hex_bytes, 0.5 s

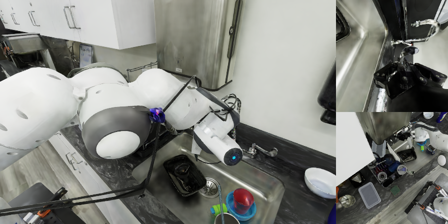R 190 532 713, -5 35 94, 11 -93 35, 15. Camera 742, -1 51 86, 100 3 0

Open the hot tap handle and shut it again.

8027DD79C83E9DF74BFF2
